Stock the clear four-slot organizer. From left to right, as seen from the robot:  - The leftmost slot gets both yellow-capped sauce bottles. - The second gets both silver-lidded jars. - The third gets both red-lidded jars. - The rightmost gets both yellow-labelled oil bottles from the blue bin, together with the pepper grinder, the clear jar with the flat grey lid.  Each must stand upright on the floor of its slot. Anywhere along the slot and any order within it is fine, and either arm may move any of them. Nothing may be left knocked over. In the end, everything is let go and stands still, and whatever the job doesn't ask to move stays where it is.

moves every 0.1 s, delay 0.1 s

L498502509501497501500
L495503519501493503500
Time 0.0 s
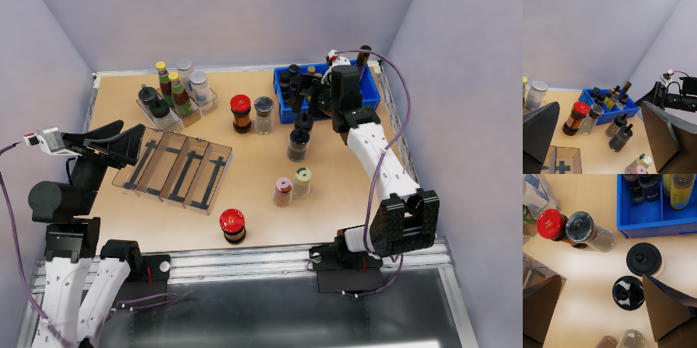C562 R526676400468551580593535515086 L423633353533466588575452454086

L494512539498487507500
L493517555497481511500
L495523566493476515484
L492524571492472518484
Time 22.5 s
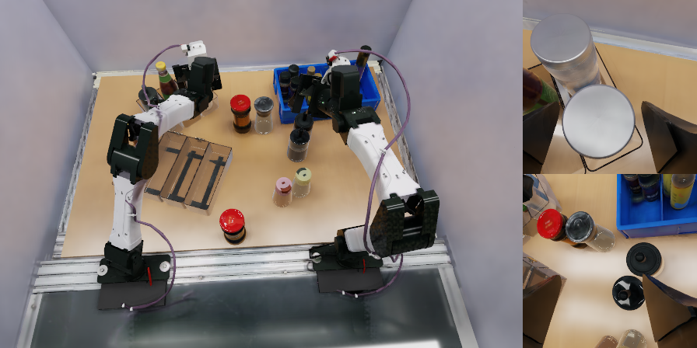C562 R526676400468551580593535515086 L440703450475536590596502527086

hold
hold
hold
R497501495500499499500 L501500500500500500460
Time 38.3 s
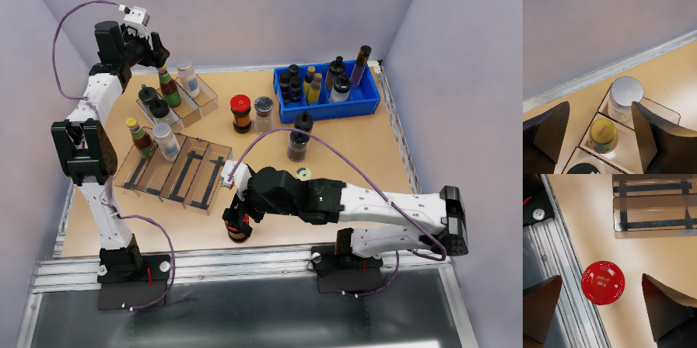C562 R476682325419552527531499595085 L415674455538528588592499461065

hold
hold
hold
hold
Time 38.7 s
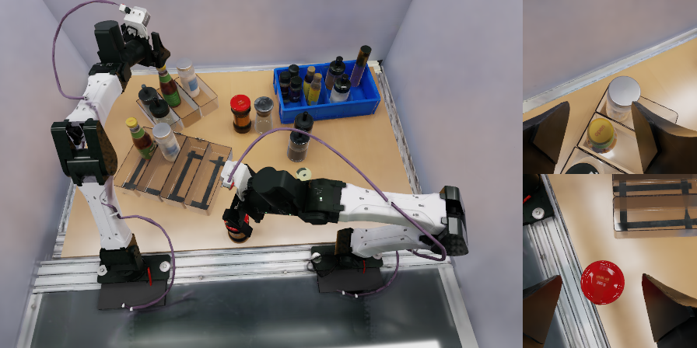C562 R476682325419552527531499595085 L415674455539528588592498460065

R494505501500500502500
R490510502500500504500
R487521502501500504500
R485525503501500505500
R485526503501500506500
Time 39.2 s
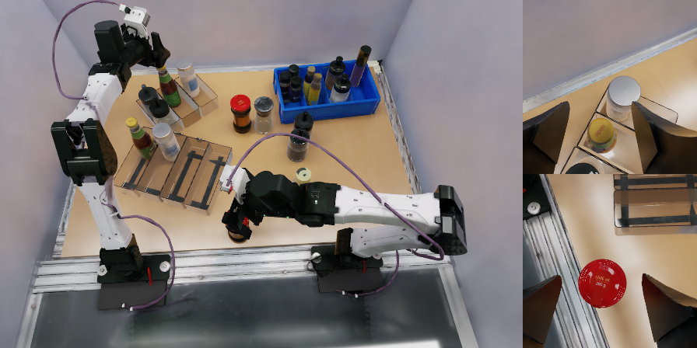C562 R475689325420554526530499595085 L415674455539528588592498460065

R486526503501500507500
R487523503501500507500
R488520503501500507500
R488514503502500507500
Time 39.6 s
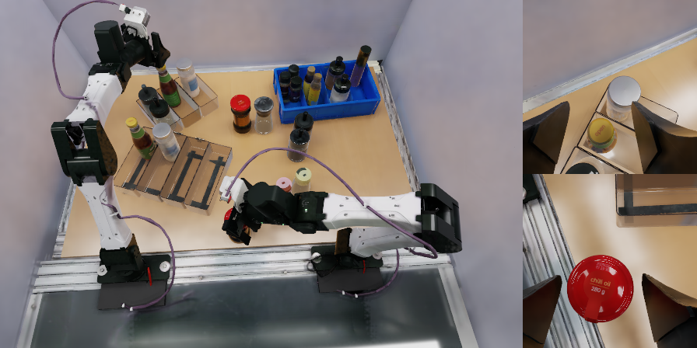C562 R474703325421556526530499595085 L415674455539528588592498460065

R490510503502500507500
R491505503502500506500
R492502503501501506500
R492500503501501505500
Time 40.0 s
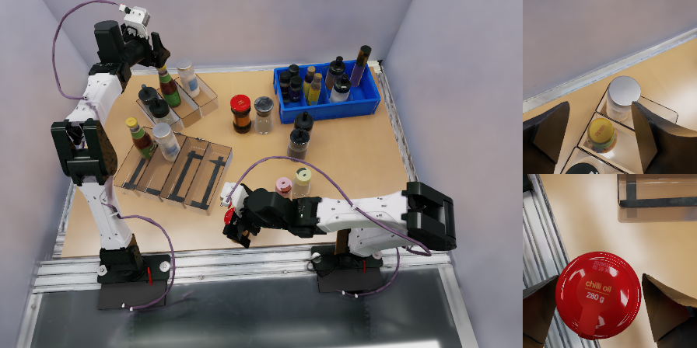C562 R474709325420555526530499595085 L415674455539528588592498460065

R494501502501501504500
R495499502501501504500
R495497502501501504500
R495495502501501504500
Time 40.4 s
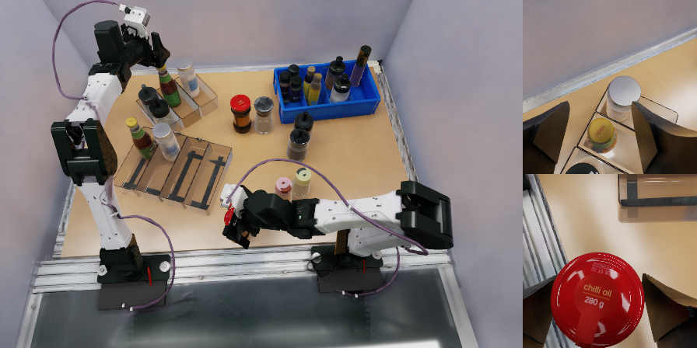C562 R473711325420554526530499595085 L415674455539528588592498460065

R495494502501500503500
R496495502500500503500
R496495502
R496495502
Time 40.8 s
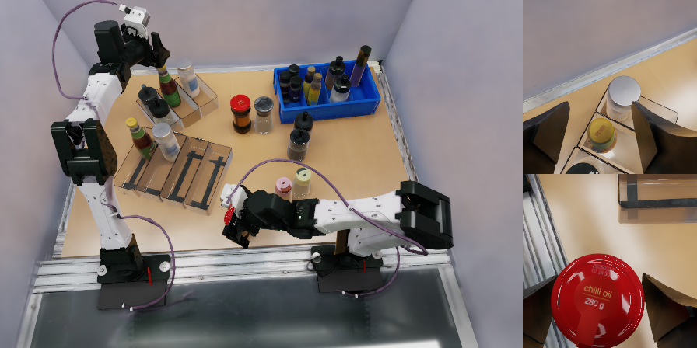C562 R473711325419553526530499596085 L415674455539528588592498460065

R497496500
R498497500
R499498500
hold
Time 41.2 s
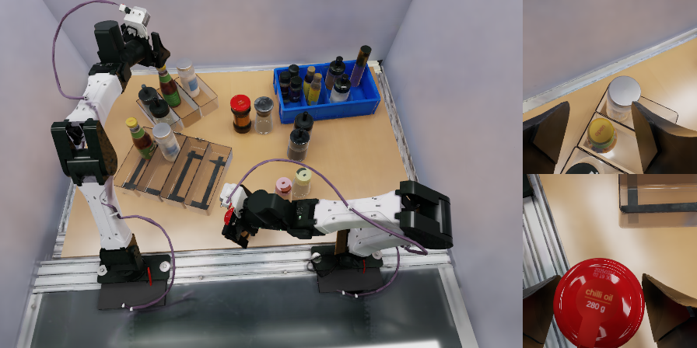C562 R472710325419552526529499596085 L415674455539528588592498460065

hold
R500499500500500500463
R500499500500501500463
R500499500500501500473
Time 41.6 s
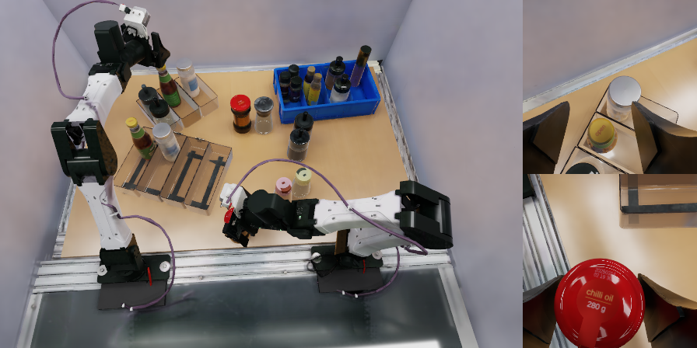C562 R472710325418552525529499596071 L415674455539528588592498460065

R500499501500501500484
R500499501500501500484
R500499501500501500484
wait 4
R495475504501502505490
R489452507503503510490
R491434514502509508490
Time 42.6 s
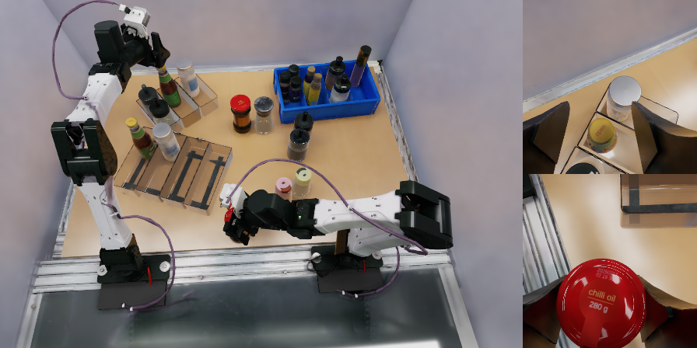C562 R472710325419553525529499596066 L415674455539528588592498460065

R491418520502513507490
R483402540503517508490
R478397557503519509490
R470412574503520507490
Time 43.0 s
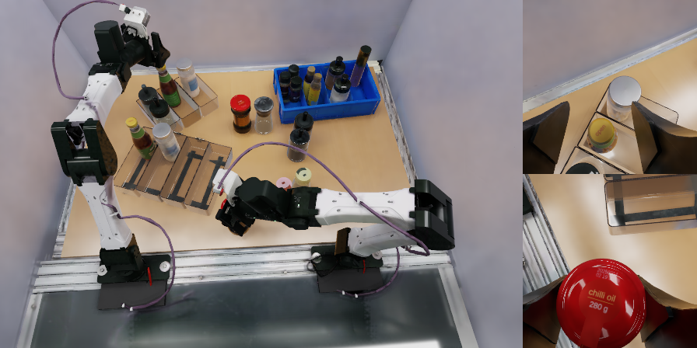C562 R470694330423555533539499592066 L415674455539528588592498460065

R465432583502520504490
R457453582502517502490
R450462579501514502490
R445468576503511505490
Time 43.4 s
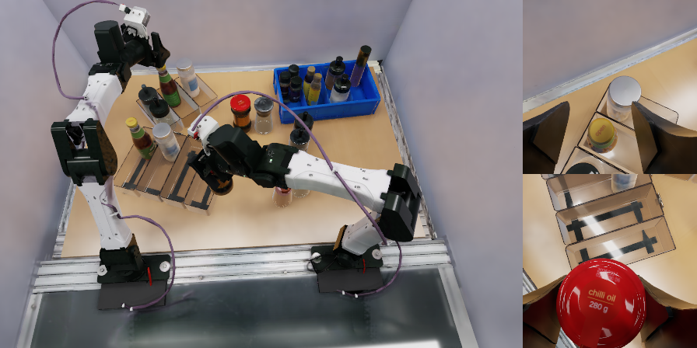C562 R459679355434558548557498582066 L415674455539528588592498460065

R442470575504509508490
R452473564506506510490
R461475554507505510490
R474474538507503510490
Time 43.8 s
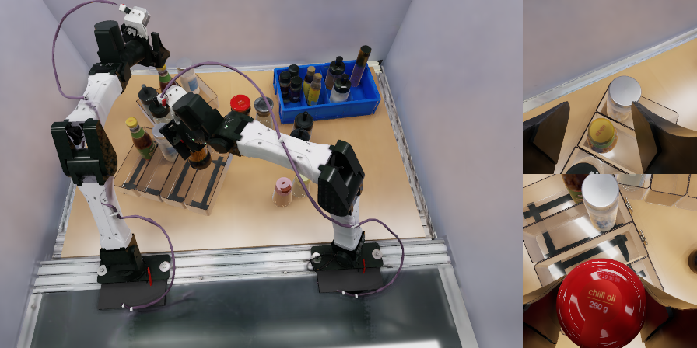C562 R441682378441561553565497576066 L415674455539528588592498460065

R479469528507501510490
R483464521508500511490
R484461517508500511490
R487460513508499511490
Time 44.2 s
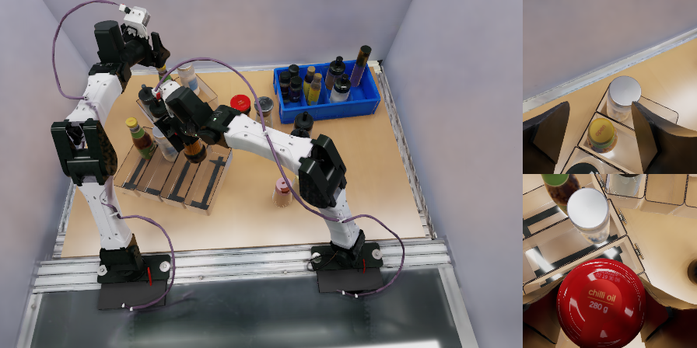C562 R438685383443562554567497574066 L415674455539528588592498460065

R488460511508499511490
R490460509508499511490
R490461509508499511490
R490460509508499511490
R490460509508499511490
R490462508508499511490
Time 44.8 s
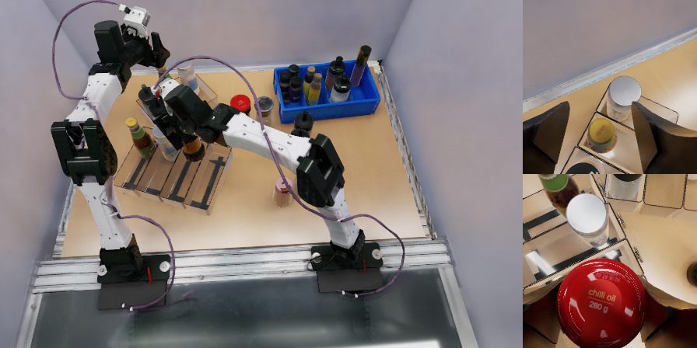C562 R437684384443561554567497574066 L415674455539528588592498460065

R491467506507499509490
R493474504506498507490
R496480501504498505490
R497484500503499504490
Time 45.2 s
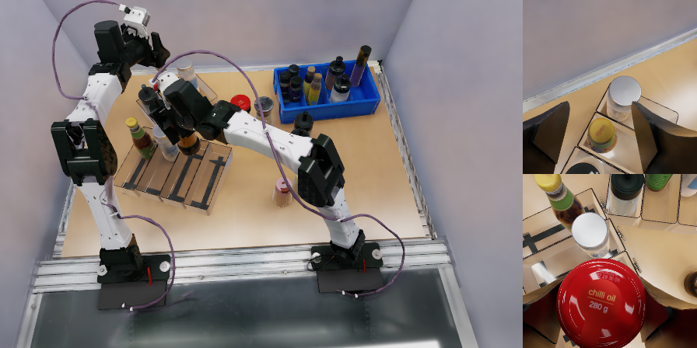C562 R435679386439555556567498574066 L415674455539528588592498460065

R499488499502500503490
R501490499
R502491499
R502492499
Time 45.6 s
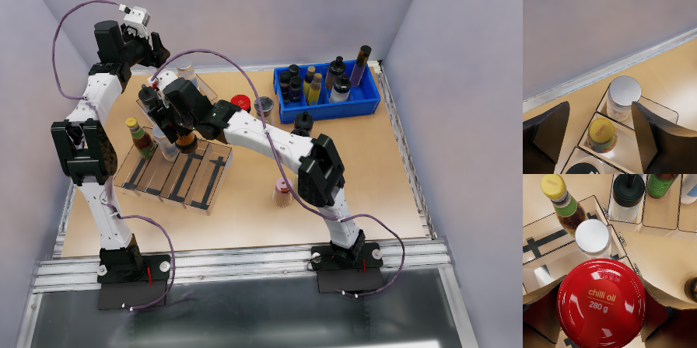C562 R434677386437554557566499575066 L415674455539528588592498460065

R501494499
hold
R500503500
R501505501
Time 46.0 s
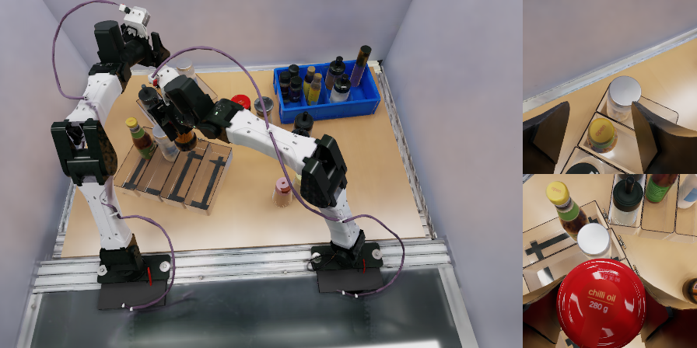C562 R435674386437552557567499575066 L415674455539528588592498460065

R501505501
R497511502500500500490 L499504500502499500500
R493516502501499501490 L498507500503499500500
R493530502 L498519500
R495544501 L499531498
R499551499 L499534498
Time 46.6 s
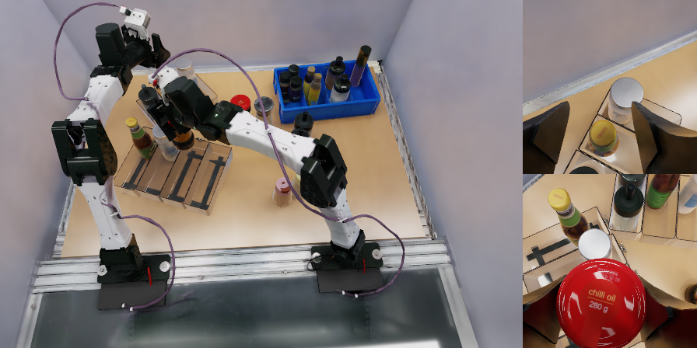C562 R433676387435549558567500575066 L415676455538526588592499460065

R501547498498500497490 L499531499
R500534499 L499526500500499500500
R499525501 L499525500
R499522501 L499524499
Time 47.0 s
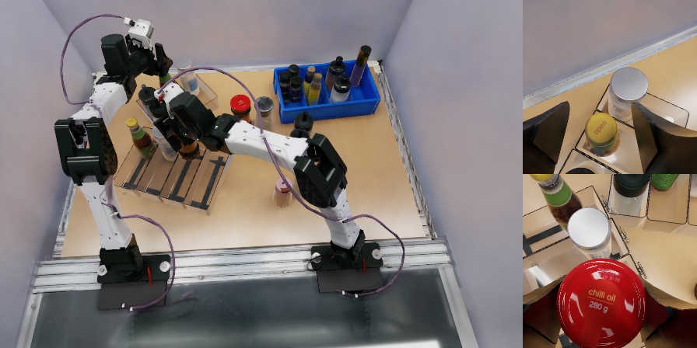C562 R434688386437552557567499575066 L415683455538526589592500460065

R501523500499500499490 L500524498
R502520498 L500522498
R502518498498500497490 L500521497497500500500
R502517498498500497490 L500519497497500500500
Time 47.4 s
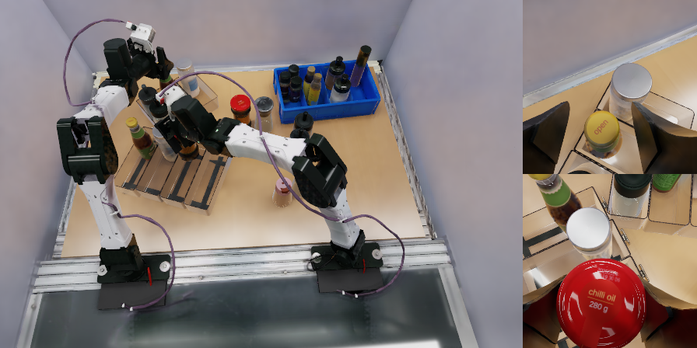C562 R434690387436551558567499575066 L415686455538525589592500461065

R502517498498500497490 L500516496497500500500
R503517499498500497490 L500515496
R502517498498500497490 L500515496
R502521499 L500515496
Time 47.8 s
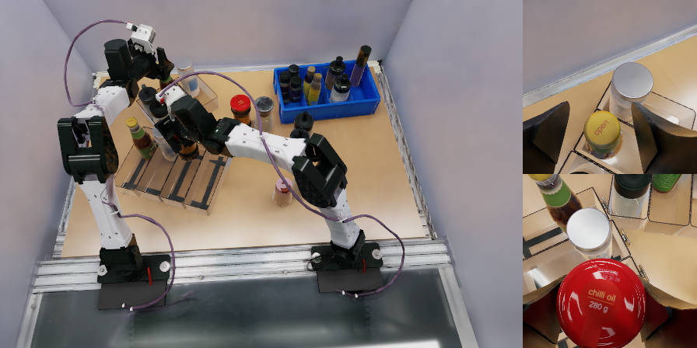C562 R434690387436550558567499575066 L415687456538525589592500461065

R501523499499500498490 L500515496
R500523500 L500514496
R499522501 L500508498
R499519501 L500503499
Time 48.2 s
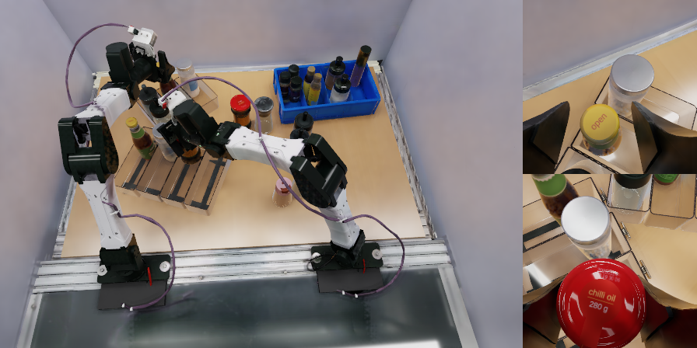C562 R434694386436552557567499575066 L415690455538528588592499461065

R500519501
R500518500
R500514501
R499512501
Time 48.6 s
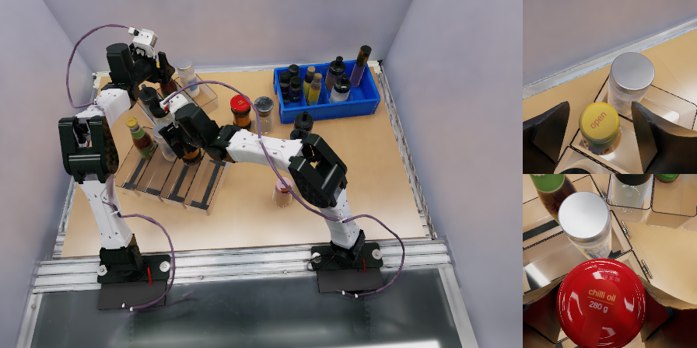C562 R435697386436551558567499575066 L415691455538528588592499461065

R499512501
R499512501
R500512501498500497490
R500512500498500497490
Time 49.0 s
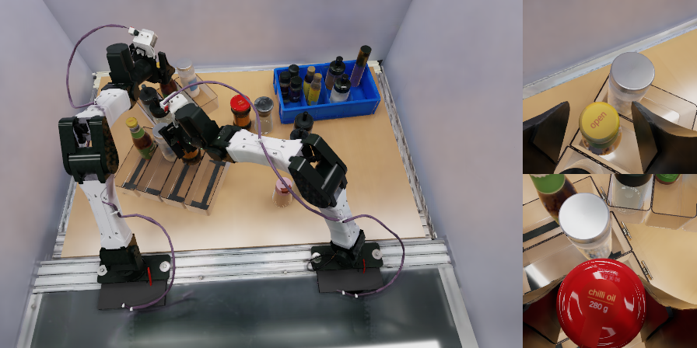C562 R434696386436550558567499575066 L415691454538528588592499461065

R500512500498500497490
R500511500
R500507500
hold
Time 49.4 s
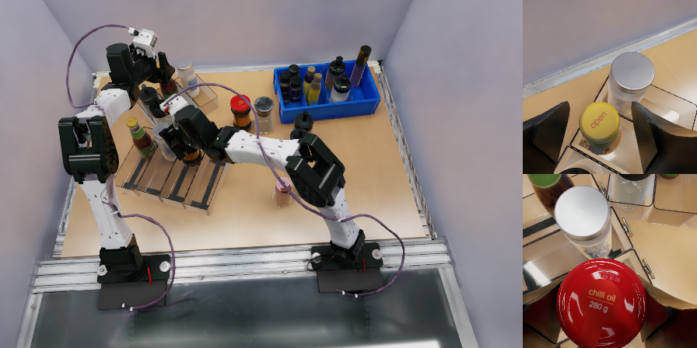C562 R434699386437552557567499575066 L415691454538528588592499461065

R501498500
R501498500
R501498500
R499503500500500500490 L500499500500500500460
R498509501501500501490 L500499500500500500460
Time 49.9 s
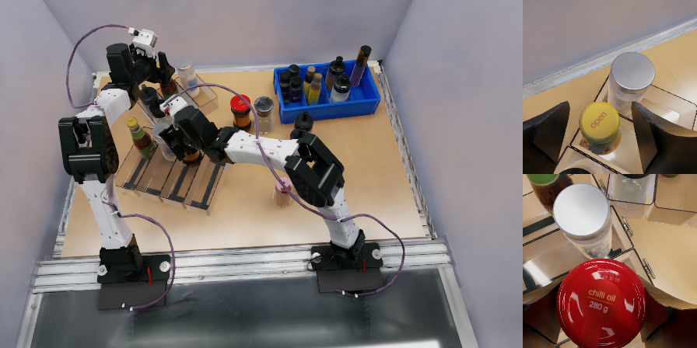C562 R434700386437552557567499575066 L415691454538528588592499461059

R498517501 L500499500500500500462
R499525502 L500499500500500500484
R499528501 L500499500500500500485
R500528500 L500499500500500500485
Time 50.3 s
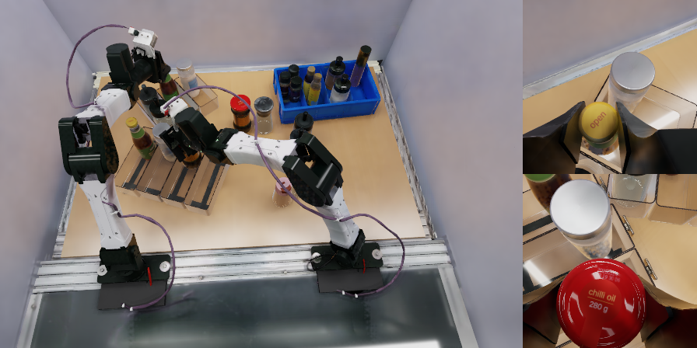C562 R434703386437553557567499575066 L415691454538528588592499461032

R500522500 L501474503506500500490
R501518500501500501490 L501449505512501500490
R502516500 L501434505512501500490
R502516499500500499490 L501420504513501500490
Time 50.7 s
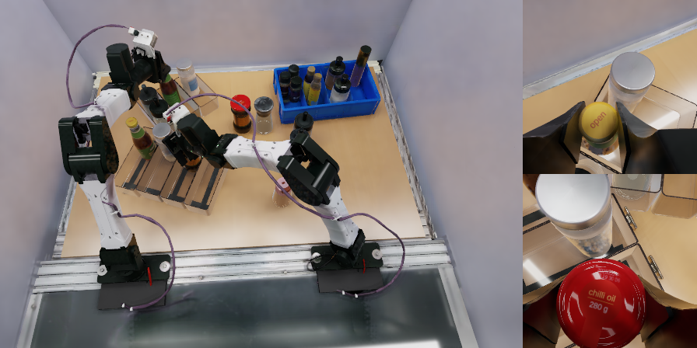C562 R434708386437553557567499575066 L415691454538528588592499461032

R507524495497500496521 L501409504513501500490
R512534492495499492521 L502399504515501500490
R512534492495500492519 L502394502516501500490
R515538490493499490500 L502393499515501500490
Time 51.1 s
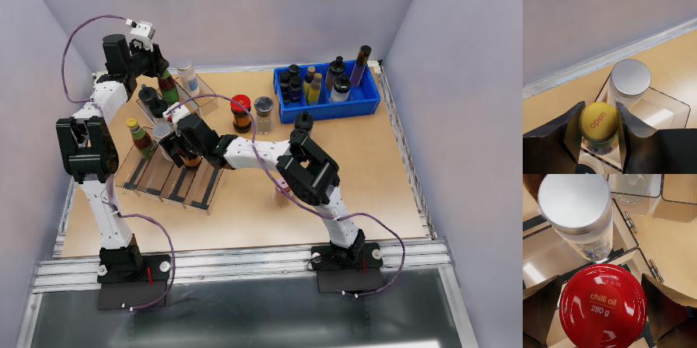C562 R433708387436551558567499575085 L415684455538531587592497461032

R515538489493499490500 L504387494515500500490
R515538489493499490500 L506381489514500499490
R514538488493499490500 L511375481515499499490
R514538488493499490500 L516373473515498499490
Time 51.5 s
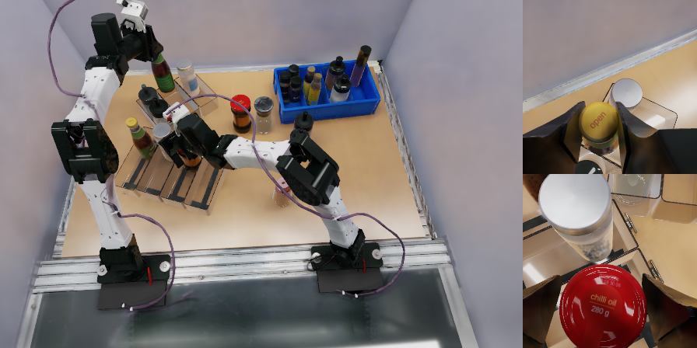C562 R433708387436550558567499575086 L414667455537530588592498462032

R517525487494500491500 L522383460514497498490
R517508486495500493500 L530391447514497498490
R515478486498500498500 L532401433513497497490
R513448489502500503500 L529402424514496496490
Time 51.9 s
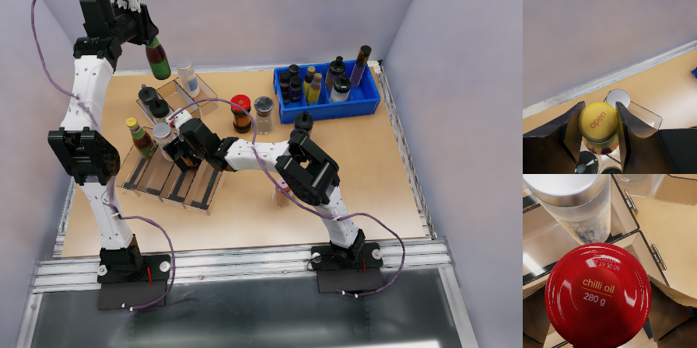C562 R436713385439557555566498575086 L418650449533530589594501465032

R526434495503501505500 L519410418515493495490
R537432502504502505500 L510421418514491495490
R558448516502504503484 L500436419513489495490
R574467529500505500484 L494448423512488494490
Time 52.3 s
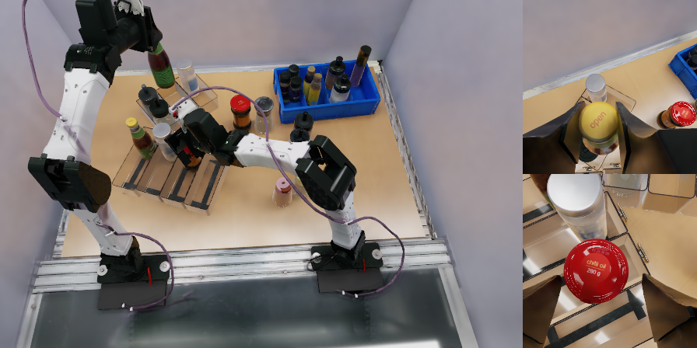C562 R442697384437552558567499574084 L426637427530530591595502468032

R584482539498507498476 L486461426510487494490
R584486541498506498487 L481468429510486494490
R578486537498504499491 L474474434510485495490
R574485536498503500500 L470480438510485495490
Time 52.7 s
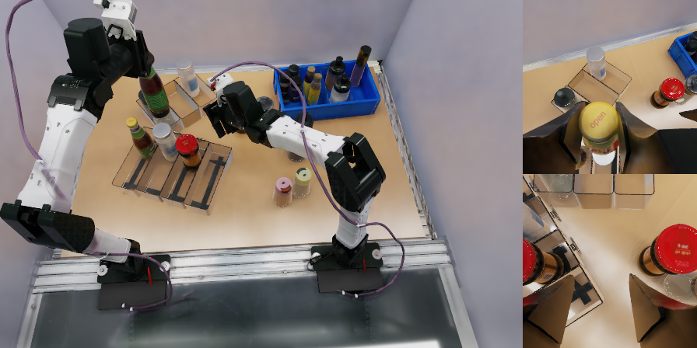C562 R468690401445552566576498565058 L423637404520532593598502479032

R573485536498503500500 L465487446510485495490
R572485537499502501500 L462493452510484495490
R570482539500502501500 L459501460509485495490
R567477542501501502500 L456506467509484496490
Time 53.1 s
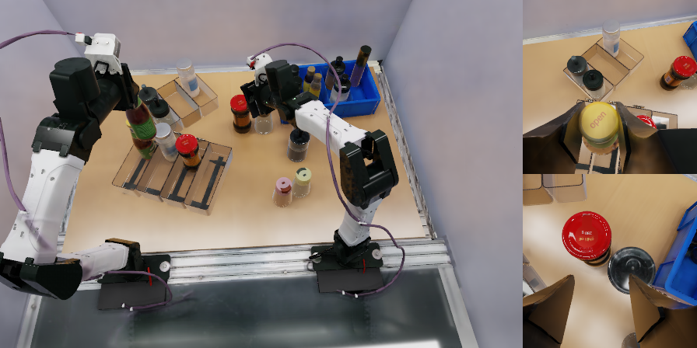C562 R494689416453554570582498557058 L414643385508533594600502491032

R566481544501500502500 L455510475509485497490
R566491544499499501500 L458511481510486498490
R566502541497499501500 L466505489512490498490
R564504539496499501500 L473498496514493498490
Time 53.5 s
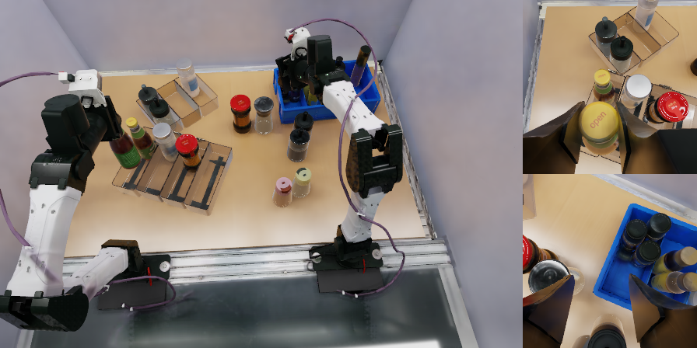C562 R519682434458551575587498550058 L399658374492539592600502508032

R551503531497498501500 L483486503516497499490
R539501524498497501500 L490479507517500499490
R523501513498496501500 L495473509517501500490
R513500508499495502500 L497470509517502501490
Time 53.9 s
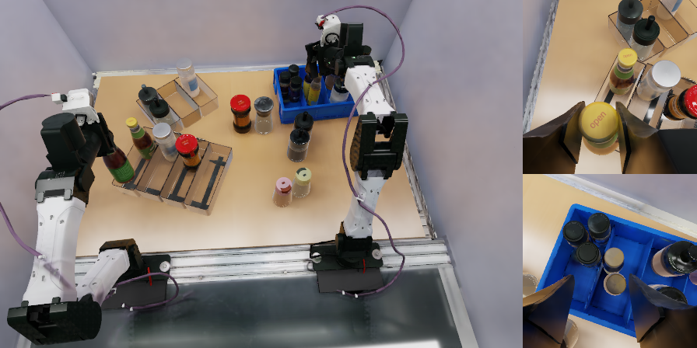C562 R540684447462552577589498545058 L391668370485541590599501516032

R506500505499495502500 L498469509517502502490
R504500504499496502500 L498469509516502502490
R501499502499497502500 L499467509516502502490
R500499500499497502500 L500464509515502502490
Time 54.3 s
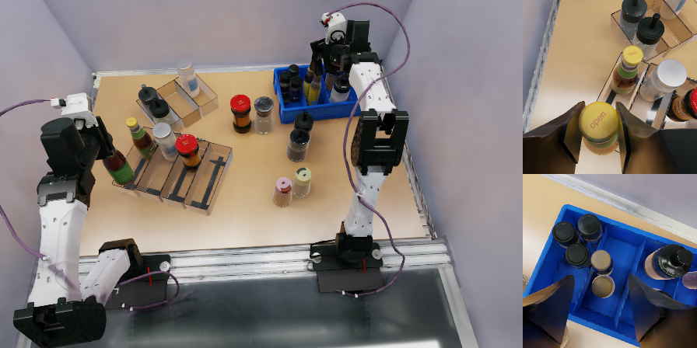C562 R542684449461552576588498547058 L390670370484541590599500517032

R497498499499497502500 L502463510516502502490
R496498499499497502500 L502462510516502502490
R496498499499498502500 L502462510516502502490
R497498499499498502500 L502463509515502502490
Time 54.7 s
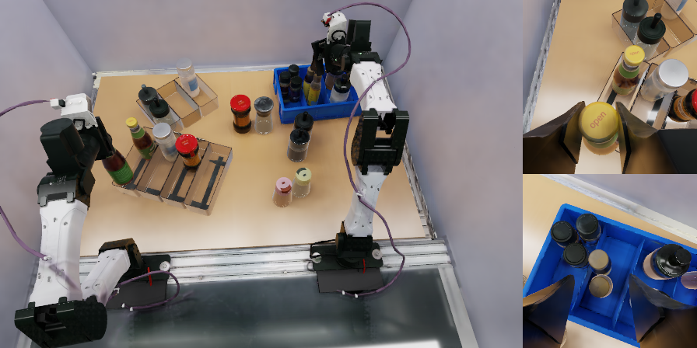C562 R542684449460552576588498548058 L390670370484540590599501517032

R497499499 L502465509515502501490
R498499499 L502469508513502501490
L501474507510502501490
L500480506507501501490
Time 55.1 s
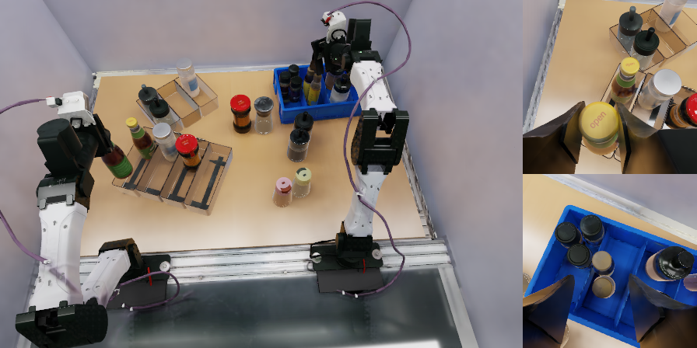C562 R541684449458552575587499549058 L390665371485533593599500515032

L500486504505500501490
L499489502503499500490
L499492501
L499495501
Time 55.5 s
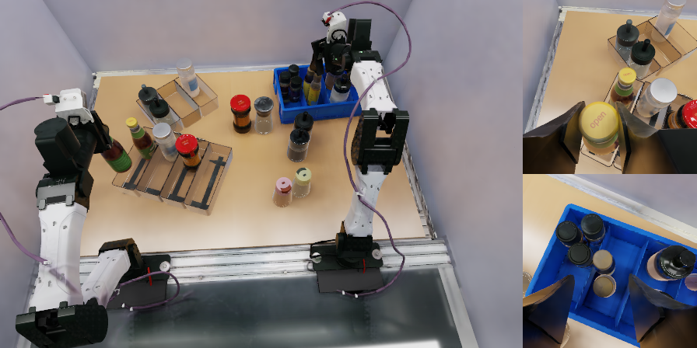C562 R541684449458552574587500550058 L391662372486529595599500514032

hold
L499502500
L499504500
L499504500
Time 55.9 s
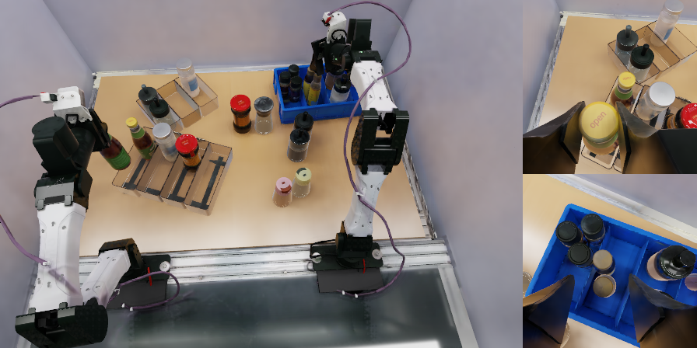C562 R541684449458552574587500550058 L391660372486527595599500514032

L500504500
L500503500
L500503499
L499502499
R498506504502499500500 L501509499500500500490
R497513508503499500500 L503516498501501500490
R496525509503499500500 L503529498
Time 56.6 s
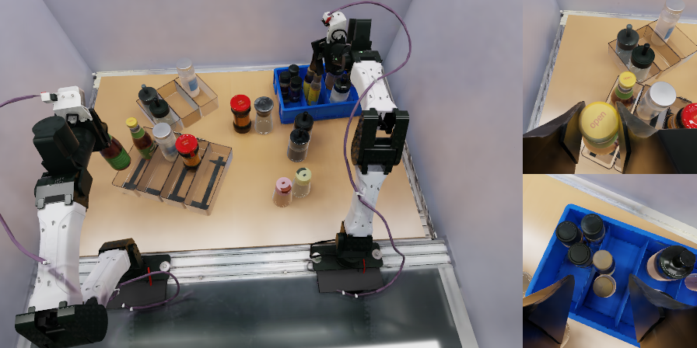C562 R541684449458552575587500550058 L390661373486527595599500515032

R495537506 L501542498
R495541502 L501546499
R496537501499499500500 L501543500
R497526502 L502532500
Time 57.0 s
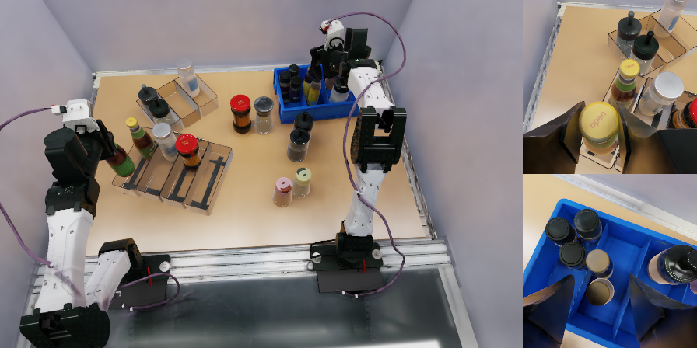C562 R542693450458552575587500549058 L391671372486529595599500515032

R497519502 L502523500502501500490
R497516500 L502516500
R496517499500499500500 L502514500
R497515498 L502513499
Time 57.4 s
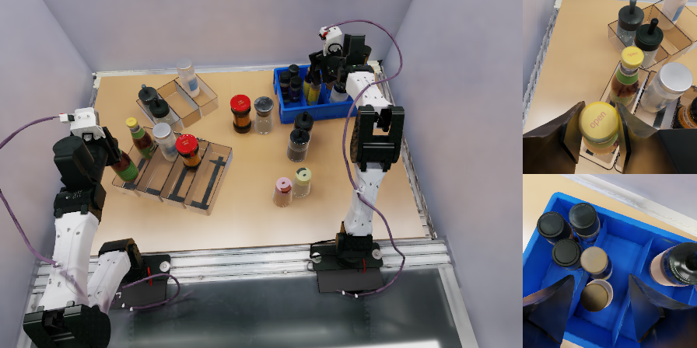C562 R542697451458551575587499549058 L391677372486528595599500515032

R497512498 L502512498
R497510497 L502510498
R496510497 L502510499
R496510497 L502510499
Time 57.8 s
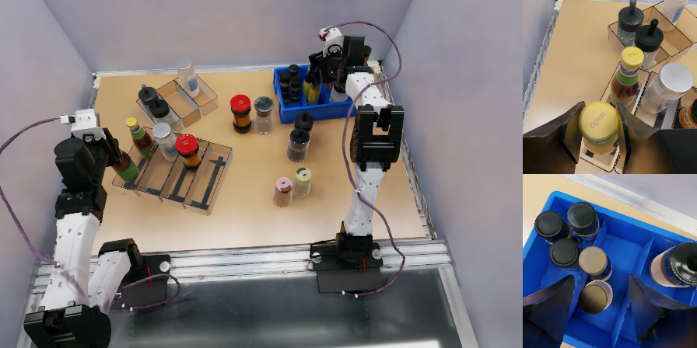C562 R542698451458551575587499549058 L391677372486527595599500515032

R497510497 L501511498
R497509497 L501510498
R497505498 L501507499
R497501500
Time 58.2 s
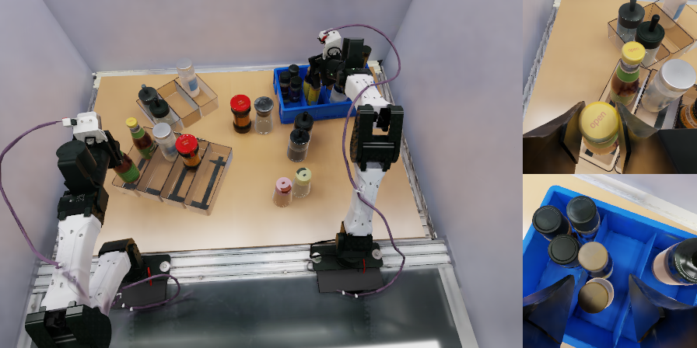C562 R542701451458552575587500549058 L391680371486528595599500515032

R497500500
R497499500
R497500500
R498500499
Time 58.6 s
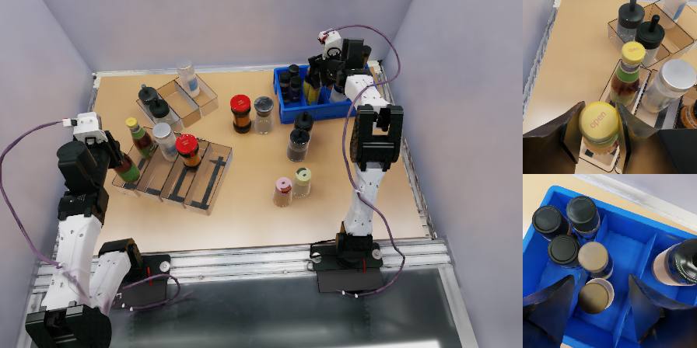C562 R541701451458551575587499550058 L391680372486527595599500515032

hold
hold
hold
hold
R500500499499500500460 L500506501
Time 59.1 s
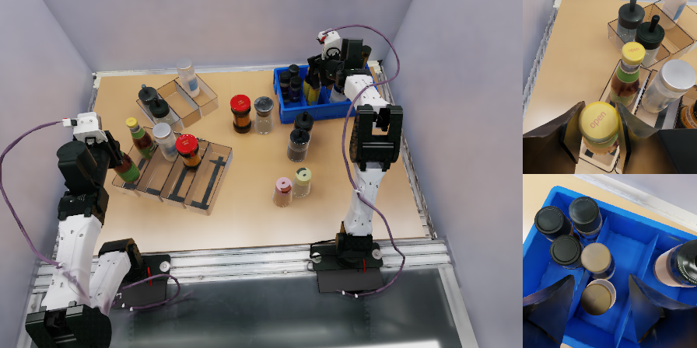C562 R541701451457551575587500550058 L391680372486527595599500515032

R500500499499500500460 L501511503501501500490
R500500500499500500463 L501518502
R501501500499500500484 L501522502
R501500500500501500485 L501518501500501500490
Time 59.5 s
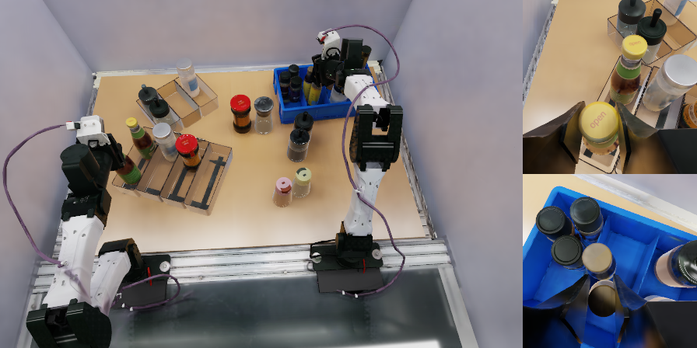C562 R541701451457551574586500550026 L391685372486528595599500514032

R501500500500501500485 L500513502
R501489500 L500506502
R501478501502500500490 L500505503
R500465500 L499507501501500500490
